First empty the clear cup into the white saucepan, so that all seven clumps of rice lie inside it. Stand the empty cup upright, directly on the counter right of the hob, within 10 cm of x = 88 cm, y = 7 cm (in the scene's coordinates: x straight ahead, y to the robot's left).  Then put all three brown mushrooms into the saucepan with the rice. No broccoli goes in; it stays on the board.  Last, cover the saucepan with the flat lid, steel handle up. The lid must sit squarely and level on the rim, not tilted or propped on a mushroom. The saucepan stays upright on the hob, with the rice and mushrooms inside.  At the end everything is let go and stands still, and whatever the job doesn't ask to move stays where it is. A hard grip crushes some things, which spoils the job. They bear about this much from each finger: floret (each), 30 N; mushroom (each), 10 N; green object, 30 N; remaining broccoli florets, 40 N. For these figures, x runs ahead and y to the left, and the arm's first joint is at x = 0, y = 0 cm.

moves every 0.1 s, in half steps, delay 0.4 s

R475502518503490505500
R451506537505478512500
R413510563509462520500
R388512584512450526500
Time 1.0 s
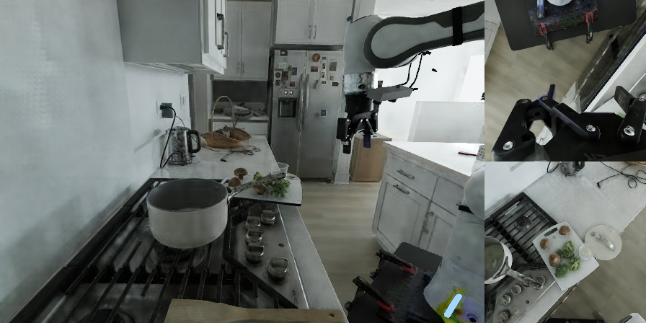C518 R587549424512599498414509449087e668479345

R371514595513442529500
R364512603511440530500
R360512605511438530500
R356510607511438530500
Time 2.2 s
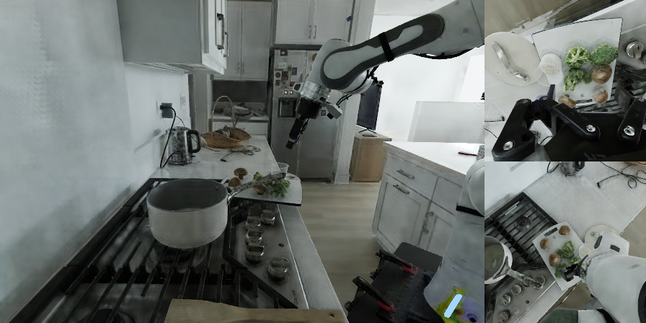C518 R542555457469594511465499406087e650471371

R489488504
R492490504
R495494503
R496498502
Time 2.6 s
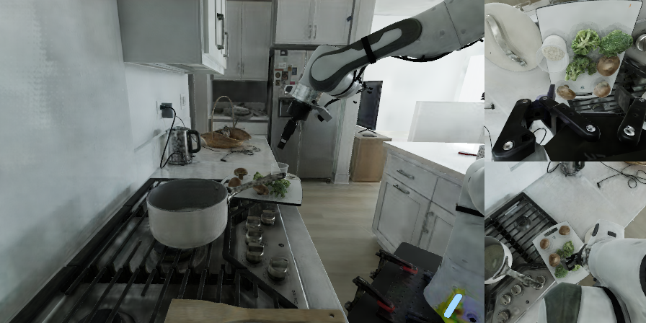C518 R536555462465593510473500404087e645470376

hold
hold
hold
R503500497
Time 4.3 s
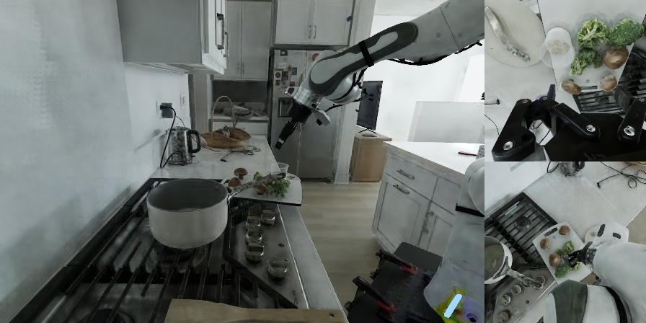C518 R534558467456589514467499405087e644470378

R508552528514514512500
R504544527514510509500
R497542531515508507500
R495546535515506504500
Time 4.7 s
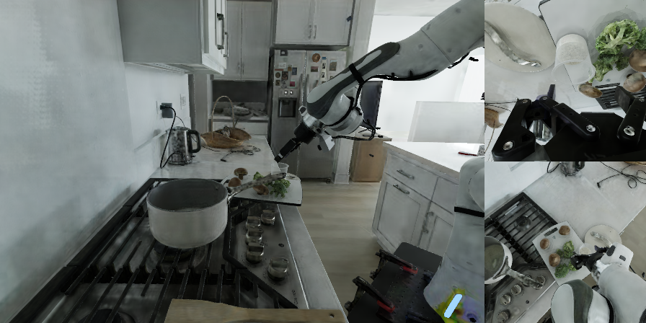C518 R537572473444579527453497412087e640471381

R495548535513506500500
R497546531511504499500
R501536524508504496500
R506524518507502495500
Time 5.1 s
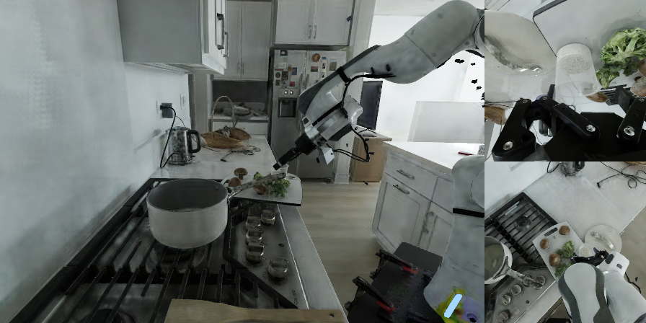C518 R536579475438572532450495414087e632472385

R511514515504502495500
R514510509502502494500
R516510508501504496500
R518510507502504494500
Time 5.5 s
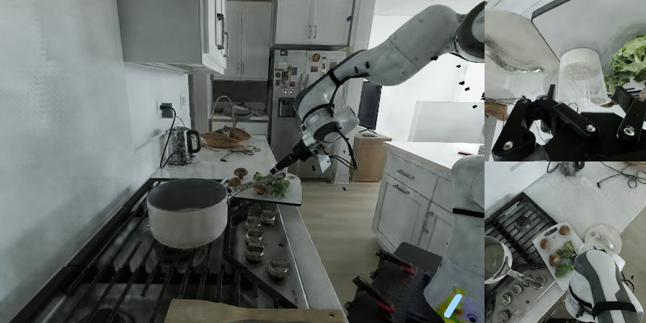C518 R533584477437570535449498414087e626474386

R516510506502504494500
R513508503501504496500
R510506501
R507504501
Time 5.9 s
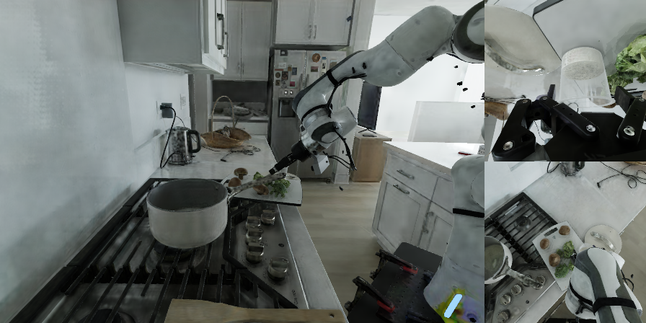C518 R533584478437569536449498414087e625474387

R504500498
hold
hold
R498498496
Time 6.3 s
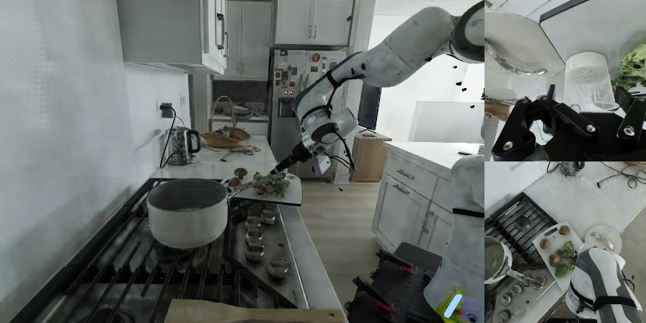C518 R535585479439570537448500415087e625474387

R498498496
R498498496
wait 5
R501498498500500500460
R501498498500500500460
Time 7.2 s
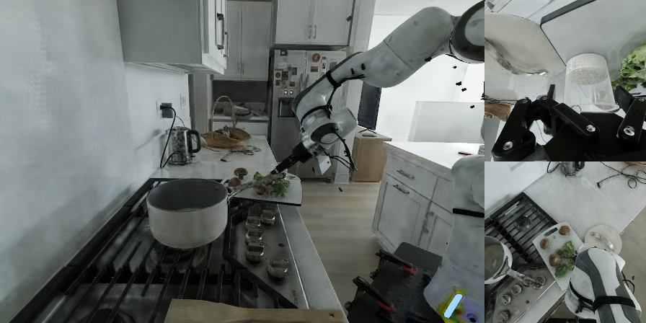C518 R535585479440571537448500415087e624474387

R501498498500500500460
R501498498500500500460
R500498500500500500460
R500500500500500500460
R500500500500500500460
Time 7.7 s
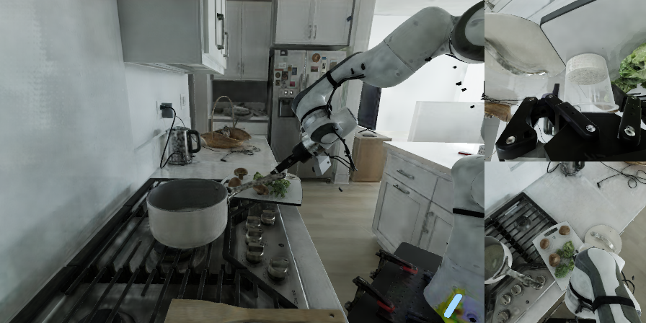C518 R535585479440571537448500415070e624474387

R500500500500500500460
hold
hold
hold
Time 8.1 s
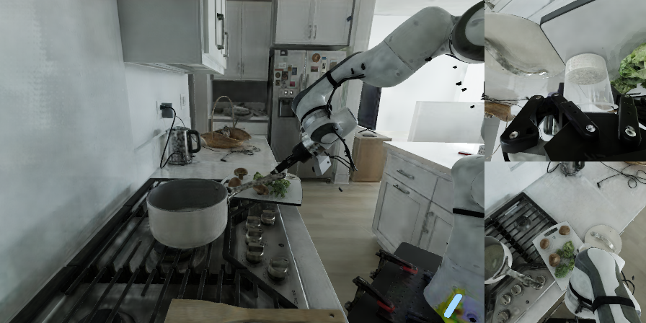C518 R535585478440571537448500415062e625474387

hold
R500476500
R500450500
R500422497
R498402490497500503490
R489398470493500505490
R480400452489498507490
R455420413481498510490
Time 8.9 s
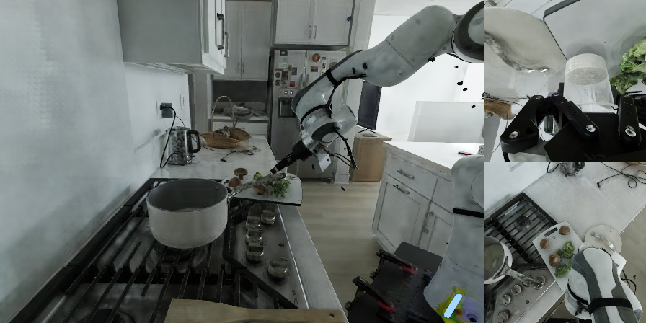C518 R535582479441571538448502415062e626474386

R436438384474500512490
R418458358467498514490
R407472349466496513490
R404480352463496513490
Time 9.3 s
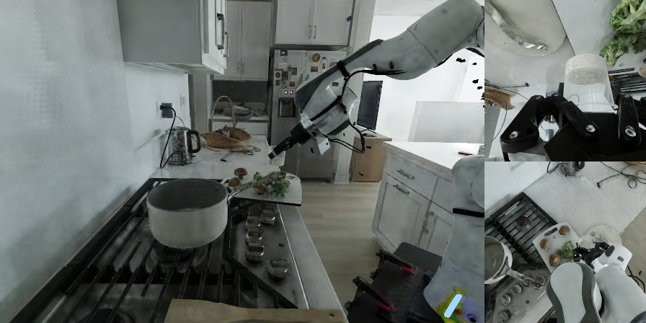C518 R531566477439570537448500414062e636471383

R402484355463498513490
R398486360459500512490
R392486361453502513490
R390488364447506513490
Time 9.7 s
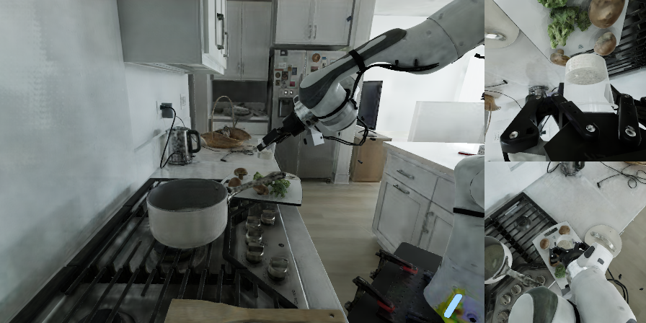C518 R517556457432568528450485415062e642471378

R387496370443510512490
R384504374439512511490
R383512378435514509490
R381518380431518508490
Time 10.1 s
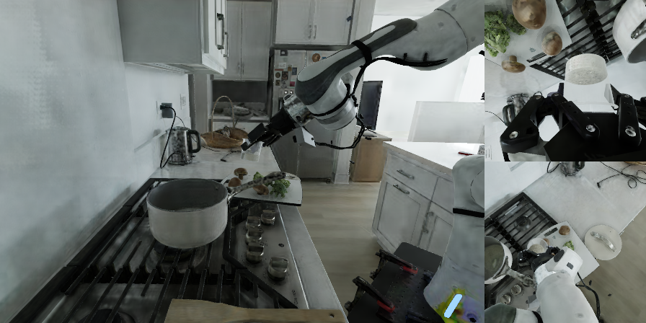C518 R503551436427566517452467419062e641470375

R380520382428520508490
R380520382425520508490
R377520382425520508490
R376518383424520510490
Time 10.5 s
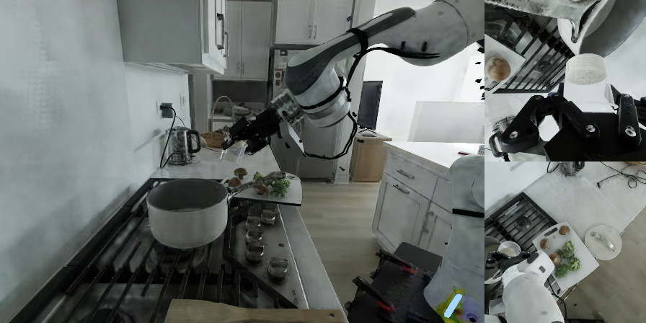C518 R490549415422563503451443434062e636471375

R376518383424520510490
R389516402434516507490
R402516421445514506490
R428514455463508503490
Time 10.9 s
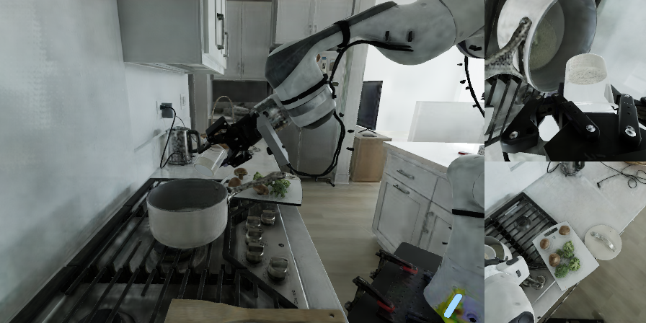C518 R476549397418557491450422463062e626472374

R448512478477506502490
R464510493486502501490
R474510497489502501490
R478510498490500499490
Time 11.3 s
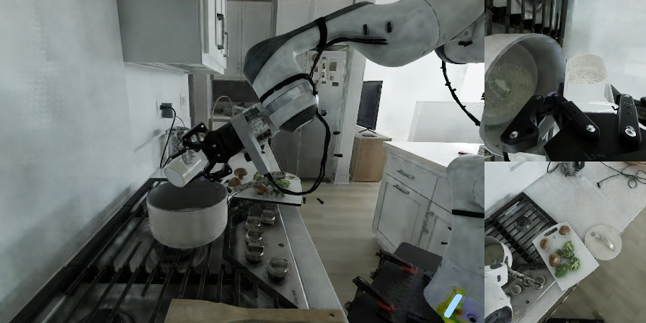C518 R464550382415549482451413491062e617475374

R480512496492500501490
R483512499493500499490
R486510501
R492506504
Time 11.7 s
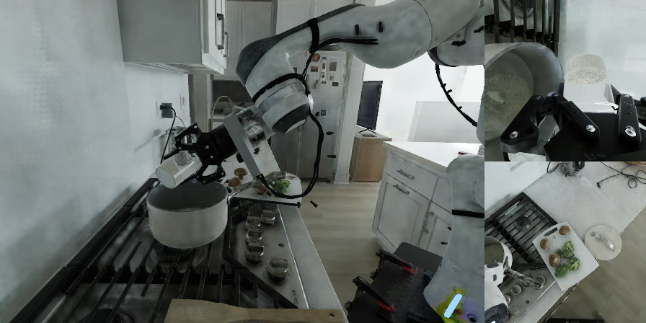C518 R461550380414548481452412496062e614476374

R496500505
hold
R503496500
R504496498
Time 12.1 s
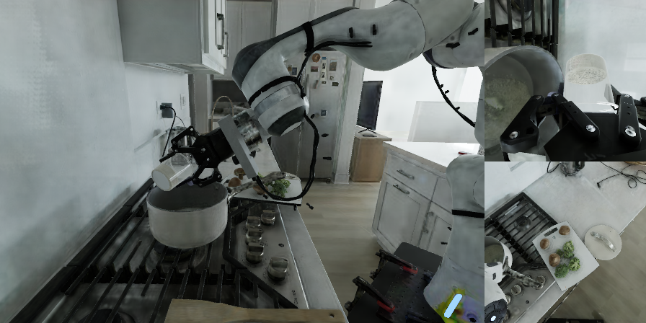C518 R459552380414547480452412499062e612477374

R505498497
R505498497
R505498497
R505498497
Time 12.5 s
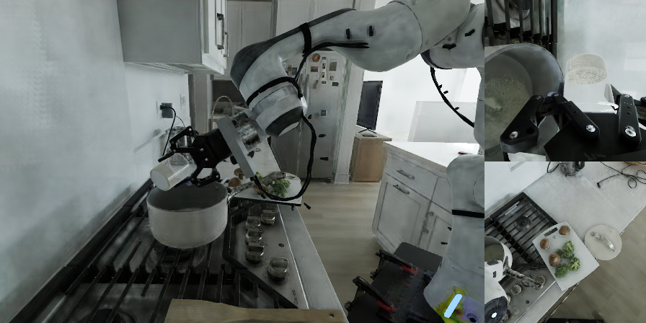C518 R458552380414547480452412500062e611478374

R505498497
R505500497
R504500498488504498490
R503502500478510498490
R500504503461516496490
R499506504447522495490
R496506507440528494490
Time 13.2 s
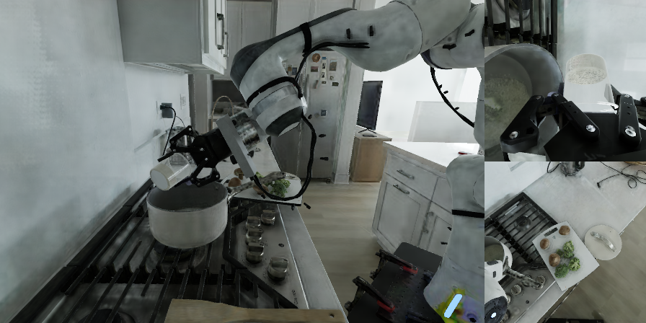C518 R458552380414547480452412500062e611478374

R494508513435530493490
R493508515435530493490
R493510515433530493490
R493512518431530495490
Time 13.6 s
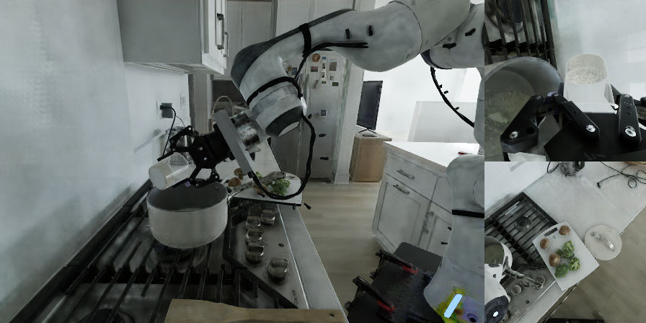C518 R458552379414545478450415520062e611478374

R495512519431528495490
R495512522433528496490
R496512523431528495490
R498512522431526495490
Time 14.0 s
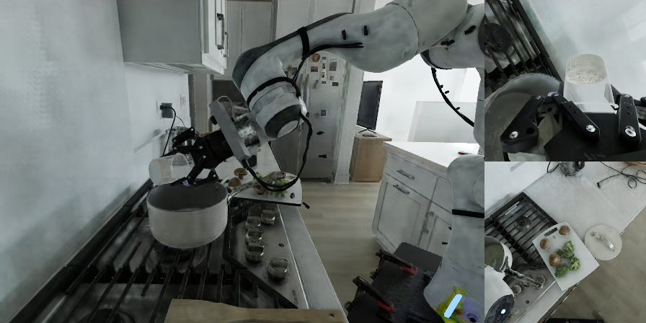C518 R457552380412541477453429552062e611478375

R497510519431526495490
R497510516440522497490
R497510513450518497490
R497510510466512497490
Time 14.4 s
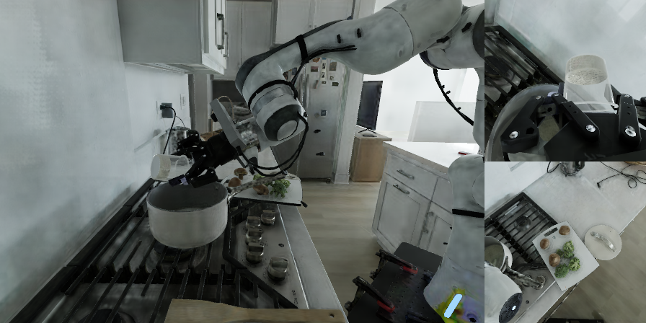C518 R457552383410536476460452578062e611478377

R498510509480508499490
R498508506488506498490
R496508505493504499490
R497508503494504501490
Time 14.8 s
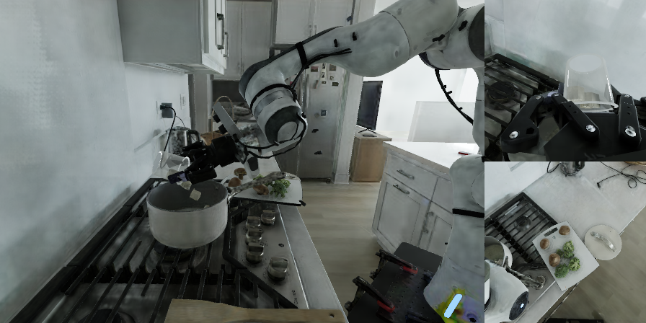C518 R457552385408531475468477592062e611478378

R498508506
R498510506
R498508506
R497506503
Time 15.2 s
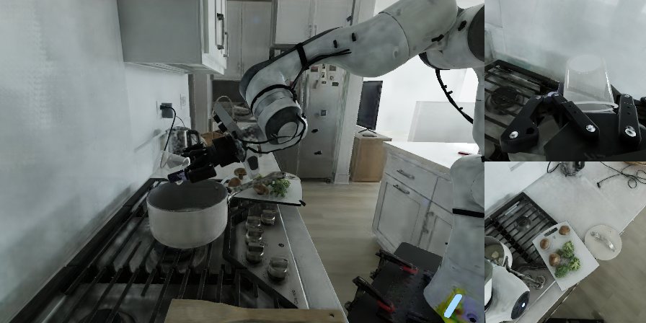C518 R457552385408530475469482593062e611478378

hold
hold
hold
hold
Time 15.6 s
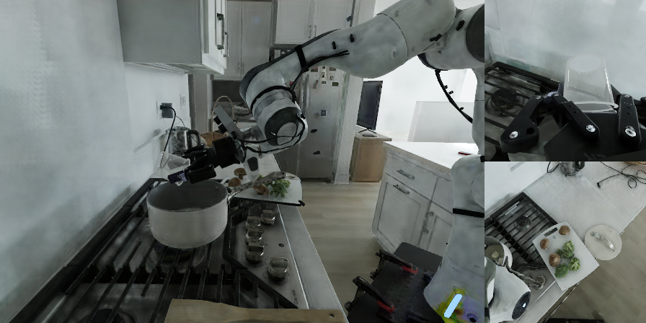C518 R457553385408530476471485594062e611478378

hold
hold
R501494514519492503490
R504492527536484504490
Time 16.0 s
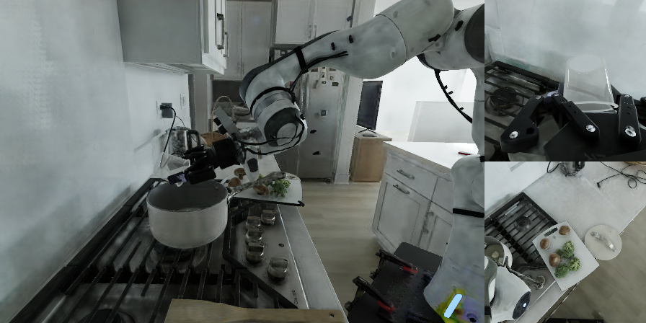C518 R457554385408530476470484594062e610478379

R509486549563474506490
R513480566582466508490
R518476575595462511490
R521472578599458512490
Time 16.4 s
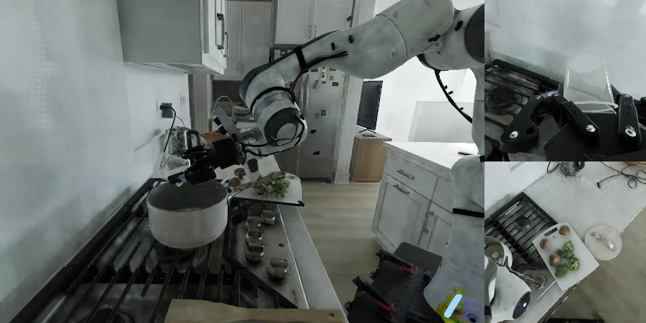C518 R457554386408530476469479593062e610478379

R524472577600458511490
R524472580600456511490
R527478598603456508490
R531482619603456505490
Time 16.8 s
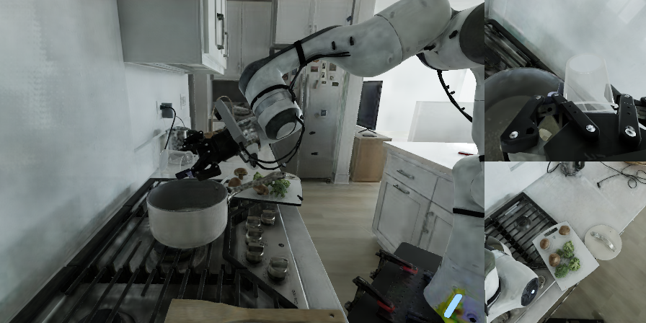C518 R458552395410536474457444571062e611478380

R533492648595460499490
R535500667586464494490
R533508679576470490490
R529516683568474487490
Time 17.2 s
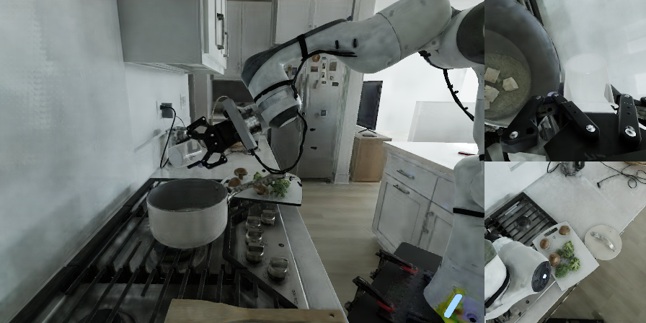C518 R461549409414545477450416523062e613477382

R524522684562476484490
R520524686561476483490
R515524687561478483490
R514522689561478483490
